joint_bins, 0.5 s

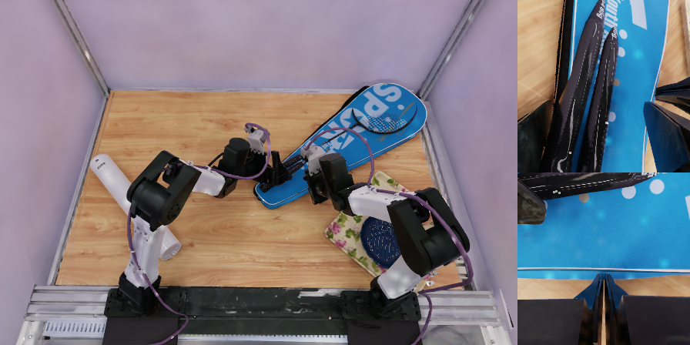R joints 24 93 39 8 -5 -4, 333 -146 28, 60 35 -72, 50 -86 0, 0. L joints -34 122 60 36 23 -25, 389 -46 42, 48 -78 -40, -56 -62 54, 87. Camera -162 14 982, 50 0 -86, 1 -100 1

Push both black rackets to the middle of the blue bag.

128 128 128 128 128 128 0 120 124 122 132 116 124 255
